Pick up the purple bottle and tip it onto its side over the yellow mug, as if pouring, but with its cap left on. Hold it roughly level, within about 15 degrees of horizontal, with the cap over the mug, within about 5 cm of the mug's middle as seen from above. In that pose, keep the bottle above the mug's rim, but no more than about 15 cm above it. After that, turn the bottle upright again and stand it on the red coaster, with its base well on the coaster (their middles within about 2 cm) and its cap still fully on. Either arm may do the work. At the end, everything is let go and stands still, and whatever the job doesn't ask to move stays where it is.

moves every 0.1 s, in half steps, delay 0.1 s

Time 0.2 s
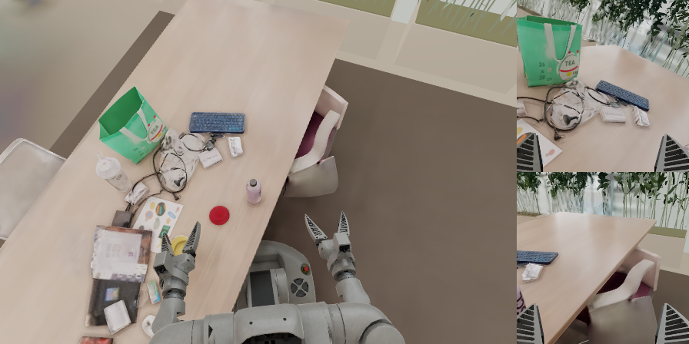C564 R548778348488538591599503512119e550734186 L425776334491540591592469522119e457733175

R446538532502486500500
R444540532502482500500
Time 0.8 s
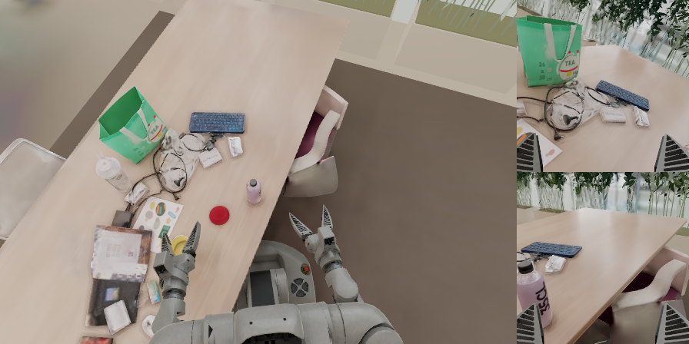C564 R534789356475538589597503526119e555747195 L425776334491540591592469522119e457733175

R463522522502486500500
R463518524502486500500
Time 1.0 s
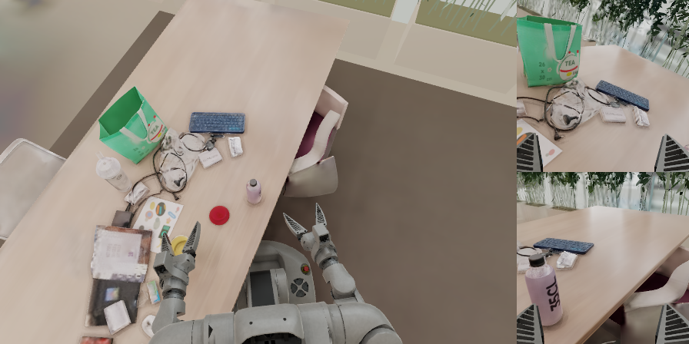C564 R529793358470538588595503532119e557751199 L425776334491540591592469522119e457733175

R450528531502480500500
R444534536504476500500
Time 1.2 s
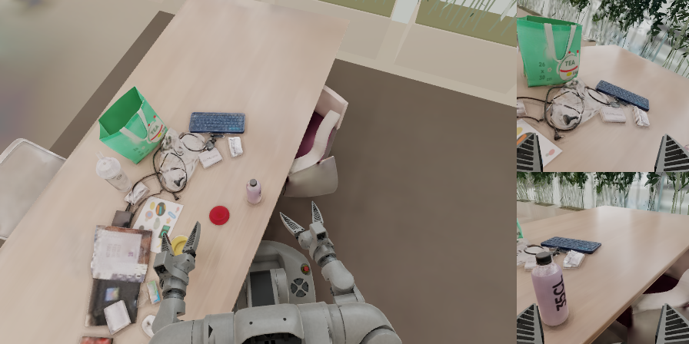C564 R526795360465538586593502537119e559754202 L425776334491540591592469522119e457733175

R463520526504486500500
R463518526504484500500
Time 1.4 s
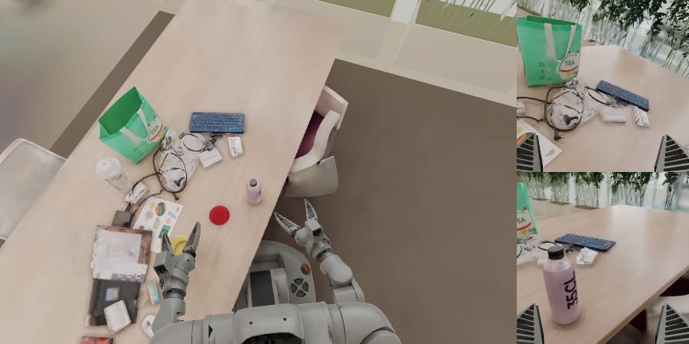C564 R521799363459537583590502543119e561759207 L425776334491540591592469522119e457733175

R451526529502476500500
R448530535504474498500
